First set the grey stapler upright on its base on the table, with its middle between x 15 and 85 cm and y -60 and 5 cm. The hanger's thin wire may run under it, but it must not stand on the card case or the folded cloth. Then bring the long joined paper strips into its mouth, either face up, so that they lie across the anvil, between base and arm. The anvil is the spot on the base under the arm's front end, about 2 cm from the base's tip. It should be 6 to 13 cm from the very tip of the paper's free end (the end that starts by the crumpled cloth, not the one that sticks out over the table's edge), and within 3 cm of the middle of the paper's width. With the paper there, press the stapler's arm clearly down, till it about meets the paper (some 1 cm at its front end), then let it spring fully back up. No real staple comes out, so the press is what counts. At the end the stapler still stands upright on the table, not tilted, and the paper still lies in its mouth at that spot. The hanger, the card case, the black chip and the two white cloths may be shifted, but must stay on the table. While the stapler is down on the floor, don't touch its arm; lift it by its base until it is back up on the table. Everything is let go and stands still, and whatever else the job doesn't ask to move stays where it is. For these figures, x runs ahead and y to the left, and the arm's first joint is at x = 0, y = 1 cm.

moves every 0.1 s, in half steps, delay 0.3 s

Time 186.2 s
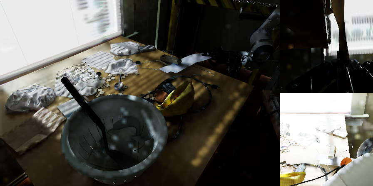C539 R590620486403503525499400506003e658512415

R502520499502498496538
R503518500502498499529
R504516502502500499540
R503518500502500499532
R503516500500500500540
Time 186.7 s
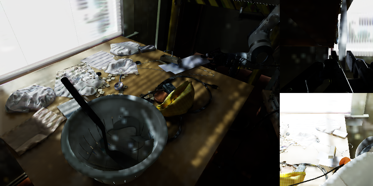C539 R589625486404508525492400503032e656513415

R503516500500498500535
R530508495500498500526
R558500488500498500517
R578486481500498500507
R587468473500496500500
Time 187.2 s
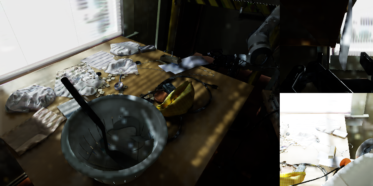C539 R590627486404509525492400503072e657514416

R562420466496496493492
R534374463494494484492
R495348454491492474485
R470342446486492465492
R443376433484492459480
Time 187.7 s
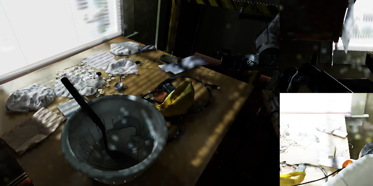C539 R603625486405512528488401502076e658508413

R426410421482494457487
R429442419483496462488
R427464423486498465484
R428474430487500466486
R427478436487502466486
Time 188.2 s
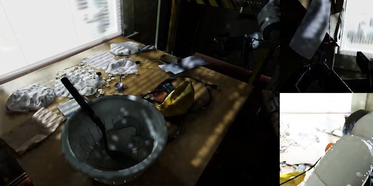C539 R592606481409535523466406507055e649483403

R452478452491502477493
R448474455491502477486
R447476456489504475486
R436476455488504471488
R448476460492502478500
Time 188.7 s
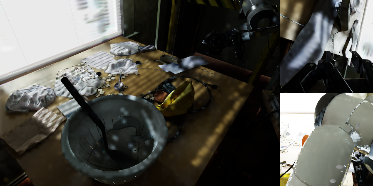C539 R579604473417552520449415510040e638473395

R442474460492502475486
R444476458491502474486
R436476455490502469488
R451478460492500478500
R449480465493500477488
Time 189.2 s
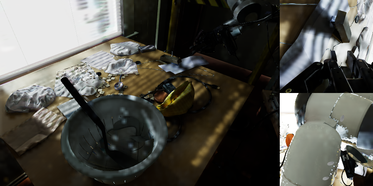C539 R566603467428567518435426515015e629468388

R456486472493500477488
R458490475493500477490
R458490481494500481500
R467498492495500488500
R480508501496500493500
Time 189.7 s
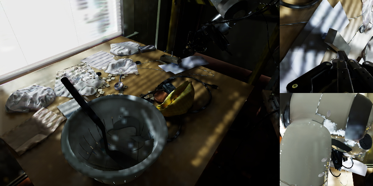C539 R554602460439578515424438518000e623466383

R492516509
R499522514
R496524514
R494524515
R492522515
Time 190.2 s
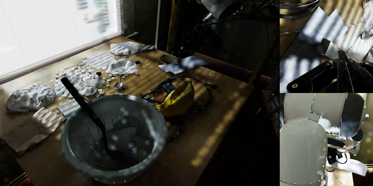C539 R550603458443581514421442519000e619467382

R493520514
R495514512
R495508510e490508503
R495504510e490506501
R496500508
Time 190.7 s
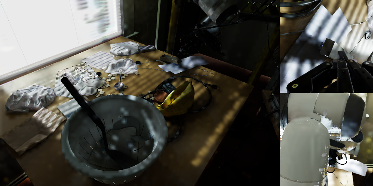C539 R549607459444582513421442520000e618469384

R495500507
R497500505
R497500505
hold
hold
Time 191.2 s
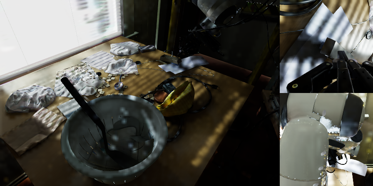C539 R549607460444582513420443519000e617470385

hold
hold
hold
hold
hold
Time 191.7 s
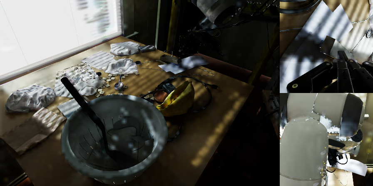C539 R549607460444582513420443519000e616470385

hold
R489500515494512490500
R476500528488524479500
R462502542485532470500
R455504549484538466500
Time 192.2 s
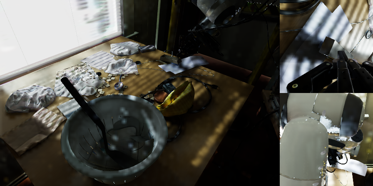C539 R548607461444582513420443521000e615471384

R453508556486542465500
R454512560486544465500
R454514560484542466500
R456514563484540466500
R458514565484540466500
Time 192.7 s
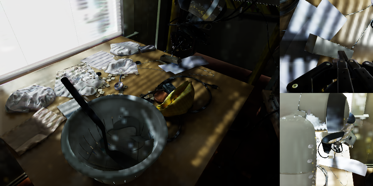C539 R541606467465593511418463544000e605475381

R457516567484540466500
R456522563484536469500
R457530560485534470500
R465552551490524479500
R472572542496514485500
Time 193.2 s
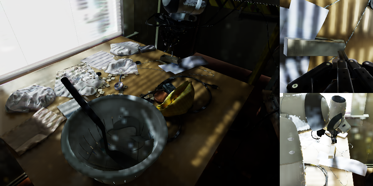C539 R534606476487599506428487568000e592486379

R480582530498506491500
R488582520
R495564512
R497548505
R499528498
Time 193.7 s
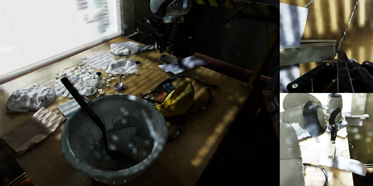C539 R530617481499600503435497576000e585500383

R501514492
R504508489498500507500
R507506484498500507500
R507506484498500507500
R504504483498500507500
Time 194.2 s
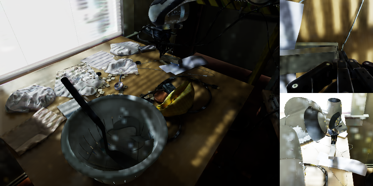C539 R531622481501600503435498576000e584505385

R500480487499498508500
R495460491499498508500
R503430479499498508500
R516406466498498507500
R536414441497498505500
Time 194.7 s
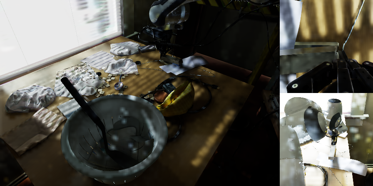C539 R532622481501600503435498576000e585503384

R554432415495496504500
R565454400494496502500
R569472399497494503500
R565482406498494504500
R558488417500494506500
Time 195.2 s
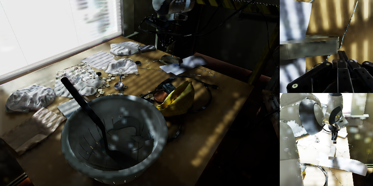C539 R536609477500600503436498577000e587493379

R547488429501494504500
R537490442501494504500
R530492451502492506500
R523494459502492506500
R521496466502492506500
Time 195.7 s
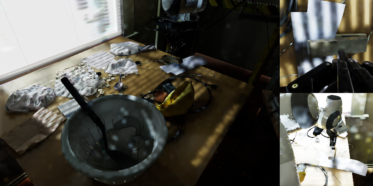C539 R546608465500600501437499578000e590482372

R518494469502494506500
R515494471502494506500
R512494471502494506500
R511492475502494506500
R506492479502494506500
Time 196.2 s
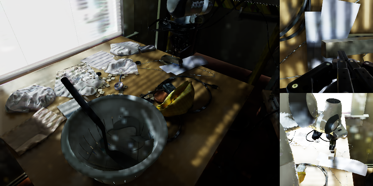C539 R549608461500600501437499577000e591478370

R504490483502494506500
R501490486502494506500
R501490489502494506500
R499490490502494506500
R499490490504494505500
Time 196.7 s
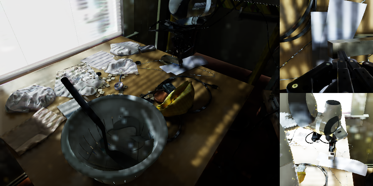C539 R551609459500600501437500577000e592477369

R499490490502494506500
R497494490501496504500
R496496493
R497500497
hold
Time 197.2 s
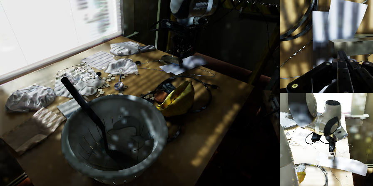C539 R551608458499600502435498576000e593475368

R498504504
R498504504
R498504504
R500502506
R500502506
R500502506
R498502504
R495502504
R495502504
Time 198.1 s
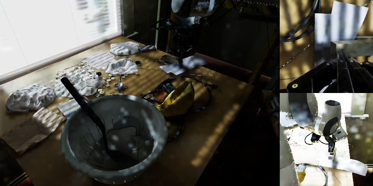C539 R551607457498600502434497575000e594474368

R495502504
R497502503
R498502504
R500504503
R500504503
hold
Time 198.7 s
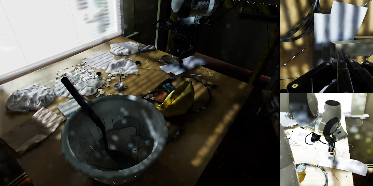C539 R551607458498600502434497575000e594474368

hold
hold
hold
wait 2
R499504498
R496510498
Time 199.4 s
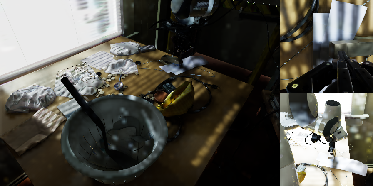C539 R551608458498600502435497576000e593475368

R494512500
R494516500
R496520501
R497518503
R498518504
R498518504
R498516504
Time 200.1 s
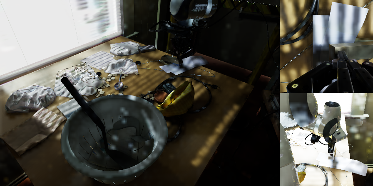C539 R550610457498600501435498576000e593476369

R498518504
R498520504
R498518504
R498520504
R500526503
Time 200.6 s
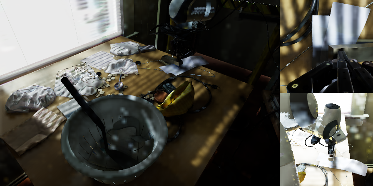C539 R550613457498600501435498576000e592478370

R501528502
R501534502
R503540500
R503542500
R504548499
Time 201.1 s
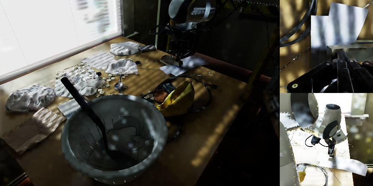C539 R550613458497600501435497576000e592478370

R500500500500500500500
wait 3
R502492499
R502482499
R502464499
R503448497
R510420487499500498520
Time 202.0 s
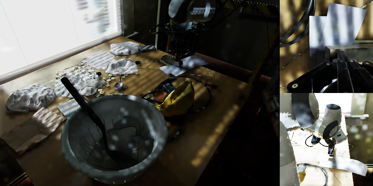C539 R549613458496600502435496576000e592478370

R516400476497500497520
R524378464497500497540
R531366453497502497540
R536368446495502497540
R537376442495502497540
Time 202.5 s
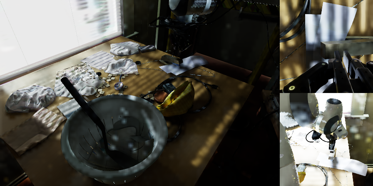C539 R548602461495600503434494575021e595473368

R533414449495502497540
R529450457496502498540
R524480464495502497531
R522494471496502495522
R521496475498502494514
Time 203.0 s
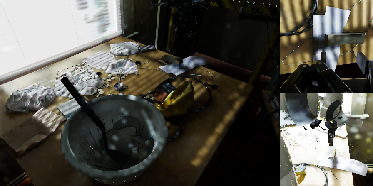C539 R550583457494600503434494575066e604464362

R519494479498502494505
R513492481
R510490487
R506492492
R503494497
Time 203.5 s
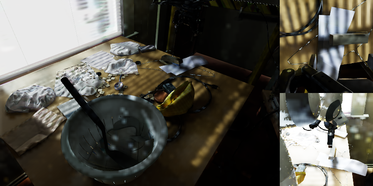C539 R552583454496600502434496575088e606462361

hold
hold
R497502503
R497504503
R498504504
